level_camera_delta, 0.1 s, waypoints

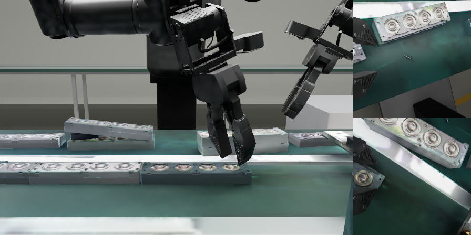R 112 204 535, 27 96 11, 53 -5 -85, 44. L 287 163 730, -42 91 5, 22 5 97, 49. Camera 241, 0 24 97, 100 0 0

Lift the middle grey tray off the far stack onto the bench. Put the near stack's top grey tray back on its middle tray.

R474479512499499500508 L574505494504475508521
